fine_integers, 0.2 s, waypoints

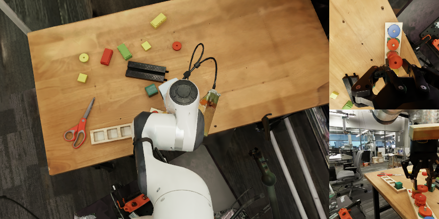R 311 -190 87, 2 -4 -100, -72 69 -4, 35. Camera 119 -40 1118, 23 -11 -97, -44 -90 0
31143,-18973,8731,-12236,28851,-711,3534

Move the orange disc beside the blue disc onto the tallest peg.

35865,-13540,9378,-11976,28328,-873,68
